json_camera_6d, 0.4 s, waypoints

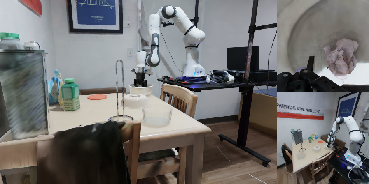R 18 -1 1487, 0 98 20, 66 15 -74, 88. Camera 328, 0 -98 -20
{"arm": {"position": [0.018, -0.001, 1.487], "rotation": [0.754, -0.136, 0.643, 0.657, 0.150, -0.739], "gripper": 0.088}}

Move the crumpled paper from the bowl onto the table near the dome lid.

{"arm": {"position": [0.016, 0.010, 1.489], "rotation": [0.754, -0.133, 0.643, 0.657, 0.150, -0.739], "gripper": 0.088}}
